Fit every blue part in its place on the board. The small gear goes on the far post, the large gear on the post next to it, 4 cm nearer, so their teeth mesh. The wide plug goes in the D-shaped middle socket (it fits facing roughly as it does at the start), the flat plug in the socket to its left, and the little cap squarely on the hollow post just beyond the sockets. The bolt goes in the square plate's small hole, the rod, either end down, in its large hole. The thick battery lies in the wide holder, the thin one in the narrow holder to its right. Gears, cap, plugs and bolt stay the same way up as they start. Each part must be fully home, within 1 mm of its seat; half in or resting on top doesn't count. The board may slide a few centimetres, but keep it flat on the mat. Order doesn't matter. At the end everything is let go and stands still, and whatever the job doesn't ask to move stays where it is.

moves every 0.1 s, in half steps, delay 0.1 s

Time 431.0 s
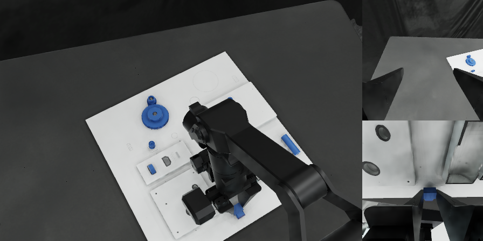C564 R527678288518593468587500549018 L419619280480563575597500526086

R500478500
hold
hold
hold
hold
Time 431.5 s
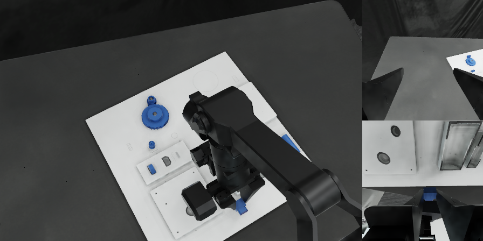C564 R527676288518593468587500549018 L419619280480563575597500526086

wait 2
R495502503503500503500
R491506508508498507500
R486510513516496509500
R481512515522496511500
R476512518523496513500
R471510521527496516500
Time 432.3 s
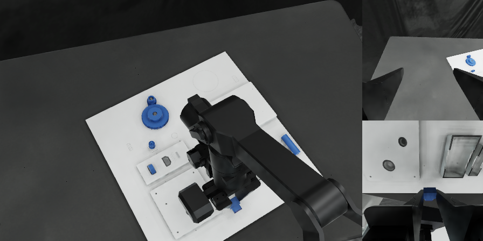C564 R523678291511597481586500552018 L419619280480563575597500526086

R468506524530494519500
R463504527534494520500
R461500526535494523500
R459494526536494525500
R455488524538494526500
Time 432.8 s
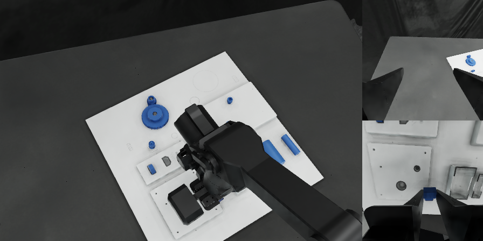C564 R514680297493599509583500556018 L419619280480563575597500526086

R455482524538494526500
R456476521538492528500
R458468517540492528500
R459462511540492528500
R460456507537492530500
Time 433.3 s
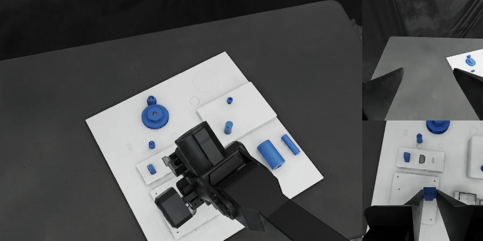C564 R503675301469586539579501562018 L419619280480563575597500526086

R465454504535494529500
R469450499533494529500
R474450495533494529500
R478450489532494526500
R485452487528494525500
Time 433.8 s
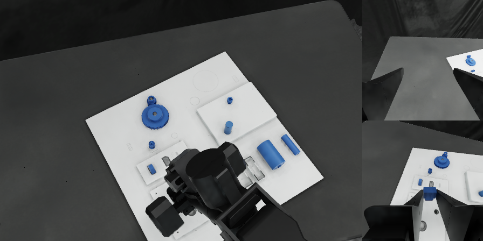C564 R496664302447561559575501566018 L419619280480563575597500526086

R487454486525494522500
R491460487522496519500
R493464488518496518500
R495470488514496515500
R499478489511498512500
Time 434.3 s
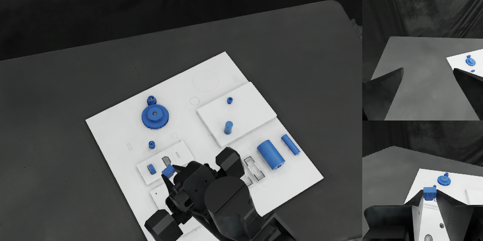C564 R493654299437541566573501569018 L419619280480563575597500526086

R500486494507500506500
R499494498
R498496499
hold
hold
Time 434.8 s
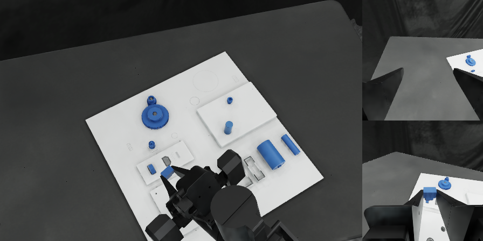C564 R493653298436538566572501569018 L419619280480563575597500526086

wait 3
R499506502
R494524507
R491548510
R491568510
R494578507
R497582503
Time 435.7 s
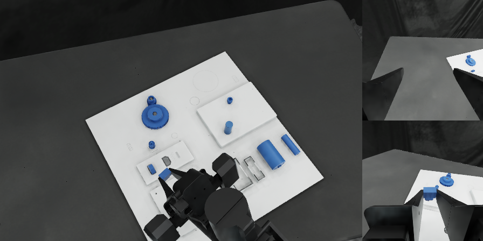C564 R491665300436538567572501569018 L419619280480563575597500526086

R503580497
R507568492
R509552490
R506530493
R504514495
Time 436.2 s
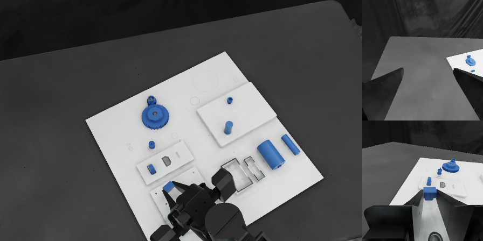C564 R492680298435537567572501569019 L419619280480563575597500526086

R501506498
hold
hold
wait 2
R502504499
R502508499
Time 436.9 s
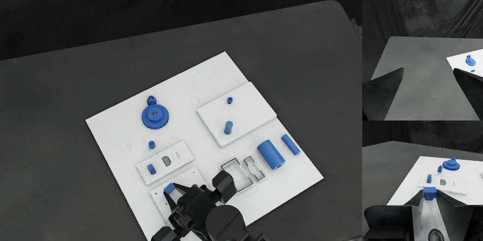C564 R493680298436538567572501569019 L419619280480563575597500526086

R500510500
R499508502
R499506502
R500508500
R500506500
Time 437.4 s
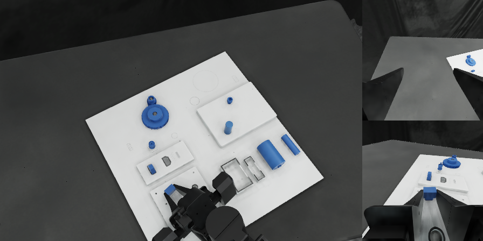C564 R493682298436538567572501569019 L419619280480563575597500526086

R502508499
R501506498
R501506498
R500500500
hold
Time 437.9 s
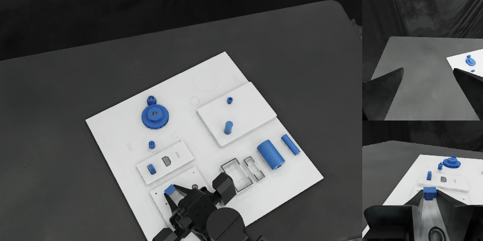C564 R493683298435537567572501569019 L419619280480563575597500526086

hold
hold
hold
R501502498500500500514
R500500500500500500514
R500502500500500500509
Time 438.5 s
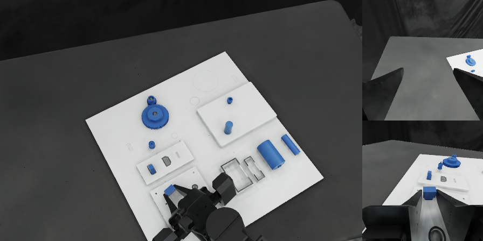C564 R493683298436538567572501569035 L419619280480563575597500526086

hold
hold
hold
hold
R500488500
R501478498
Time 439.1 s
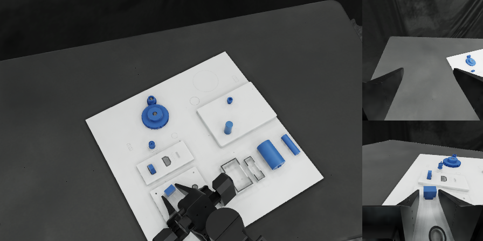C564 R493682298436537567572501569032 L419619280480563575597500526086

R509446492
R515420486
R512448489
R504484495
hold
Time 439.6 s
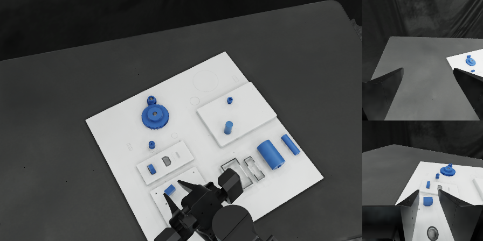C564 R494671296436537567572501569032 L419619280480563575597500526086

hold
hold
R502504501485506502492
R498504499470512504492
R497502503465516504500
R499504504466518502500
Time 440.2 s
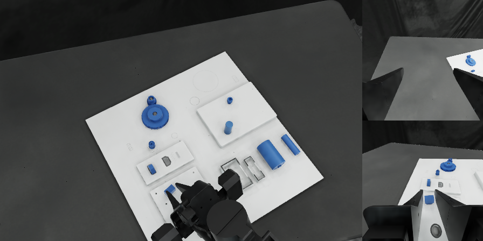C564 R494672296439547564577513563025 L419619280480563575597500526086

R499504502468520503500
R499504502466520502500
R499506502468520501500
R499506502469522499500
R498506501471524500500
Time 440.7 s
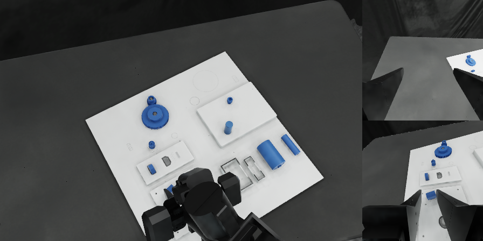C564 R494673296450563559586528542025 L419619280480563575597500526086

R499504502471524500500
R499504502473524498500
R500506500473524498500
R499506502474526497500
R499506502476526497500
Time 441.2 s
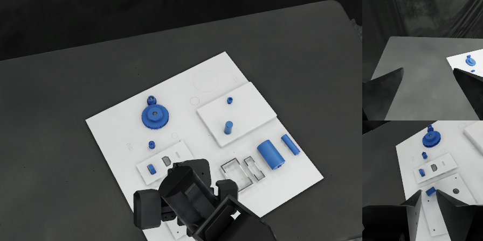C564 R494674296464577552593533515025 L419619280480563575597500526086

R499504502478528496500
R500506500478528496500
R500506500479528494500
R500508500479528494500
R499504502483528493500
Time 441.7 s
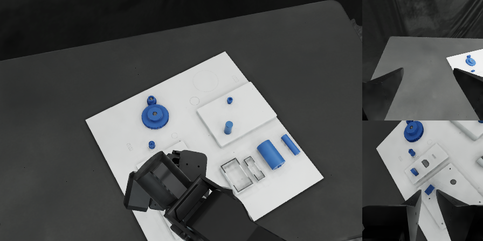C564 R493675296480588544595529486025 L419619280480563575597500526086

R499506502483528493500
R499506502484528491500
R499504502486530492500
R499504502488530490500
R500504500488530490500
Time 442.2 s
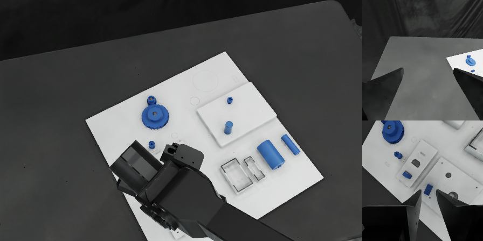C564 R493676296497593536589518459025 L419619280480563575597500526086

R499504502491530489500
R499504502491530489500
R499504502493528488500
R502506501493528488500
R500506500496528486500
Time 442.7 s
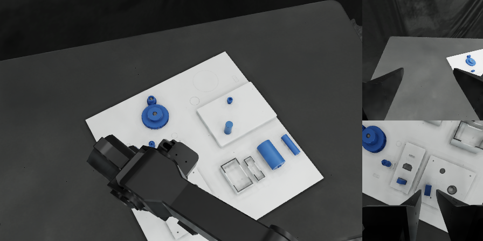C564 R493677296515595528577506437025 L419619280480563575597500526086

R500504500496528486500
R499502502498518491500
R499502502499506498500
hold
hold
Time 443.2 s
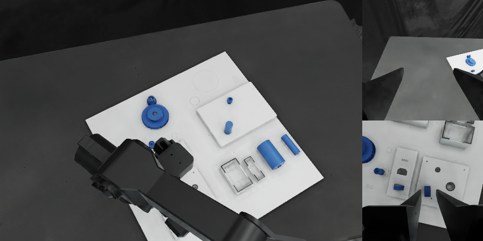C564 R492677297525594524569501427025 L419619280480563575597500526086

hold
hold
R500512500
R499520502
R501526502
R500520500
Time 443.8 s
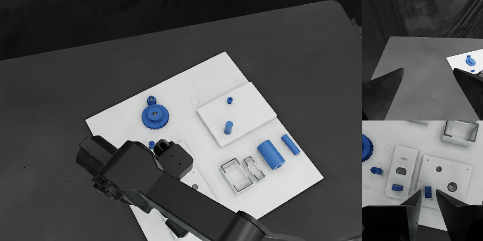C564 R492680297525594524569501427025 L419619280480563575597500526086

R500514500
R500510500
R500506500500500500482
R500502500500500500482
R502500501500500500495
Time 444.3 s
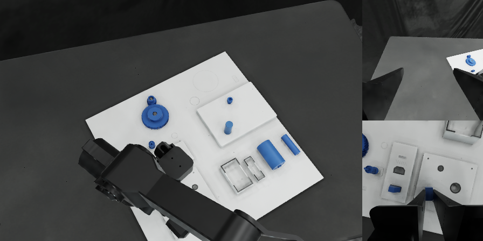C564 R492682297524594524569501427009 L419619280480563575597500526086

hold
R500492500
R500484500
R498464514
R498448529
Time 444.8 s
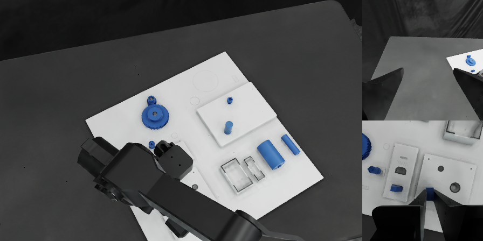C564 R492679298524594524569501427009 L419619280480563575597500526086

R500464521
R500488506
hold
hold
hold
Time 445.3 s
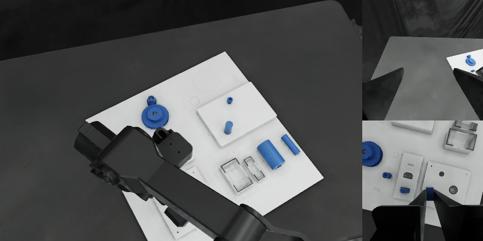C564 R492675300524594524569501428009 L419619280480563575597500526086

hold
R500502500500498500500
R499502502500494500500
R501504504498488499500
R498504508496482501500
R496506507495476503500
R497506510495470503500
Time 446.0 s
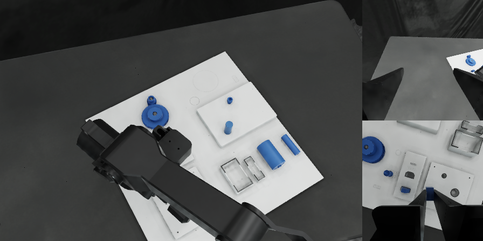C564 R492676301521595524577499436009 L419619280480563575597500526086

R497508512495466503500
R496510513495462503500
R495508515495460503500
R495508515496456501500
R495508517499454502500
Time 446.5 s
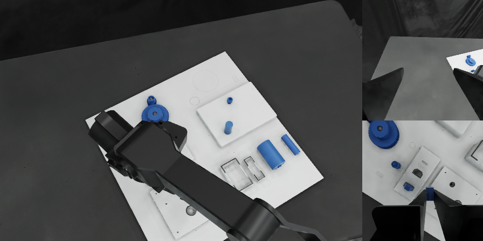C564 R491678305510597524593499464009 L419619280480563575597500526086

R495508515501452502500
R497506516501452502500
R497504518502452501500
R499504518504452501500
R499504518506454502500
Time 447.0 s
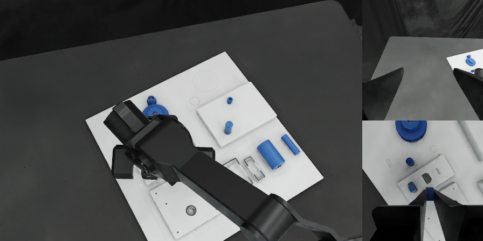C564 R491680309497597526600502505009 L419619280480563575597500526086

R499502516508456502500
R498500514508460500500
R497500512508462500500
R499500512508466500500
R499500510508472500500
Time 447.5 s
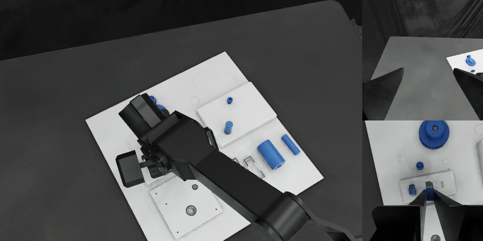C564 R491680313486595529592502539009 L419619280480563575597500526086

R500498508506476500500
R500500506504482499500
R499498504502490499500
hold
hold
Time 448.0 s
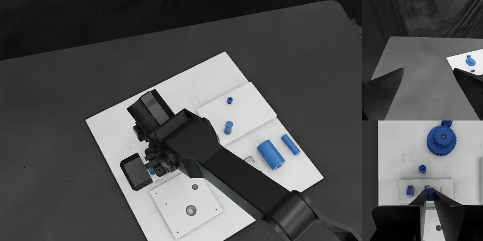C564 R491680315482594529587501550009 L419619280480563575597500526086

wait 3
R500504500
R501508498
R501512498
R501506498
R502506501
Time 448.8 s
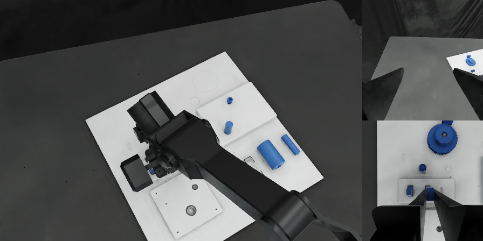C564 R491682315482594529587501550009 L419619280480563575597500526086

R502508501
R500510500
R500510500
R500508500
R500508500
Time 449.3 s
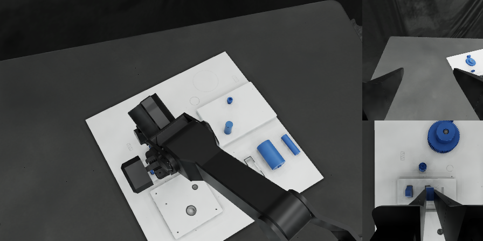C564 R491683315482594529587501550009 L419619280480563575597500526086

R500510500
R500508500
R501508498
R501506498
R502506499
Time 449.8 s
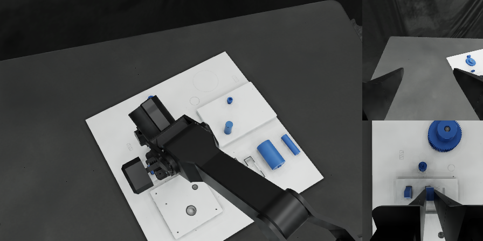C564 R491685315482594530587501550009 L419619280480563575597500526086

R502504499
R502502499
R501504498
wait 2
R502502501500500500509
R502502499500500500509
R501484498500500500506
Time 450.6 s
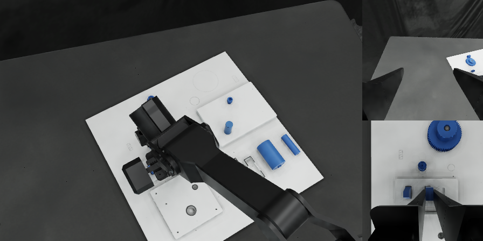C564 R492686315482594529587501550019 L419619280480563575597500526086

R500464500
R503460505502500501506
R507466510502500501506
R506482508500500500505
R501490504
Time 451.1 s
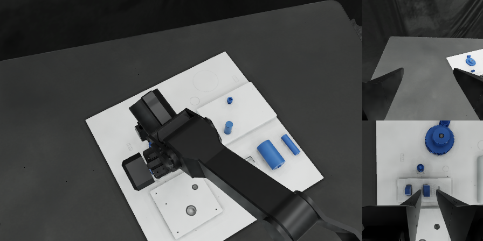C564 R493679316483594529587500550025 L419619280480563575597500526086

R499496502
R499496502
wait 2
R514498525501504502500
R555496583502516501500
R610492643502528501500
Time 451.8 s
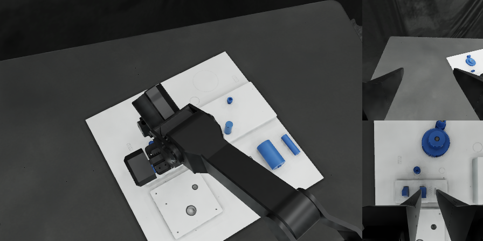C564 R496679322483594530589501546025 L419619280480563575597500526086

R653492666502534501500
R663498646500532500500
R619500591500522500500
R552500536500508500500
R507498506
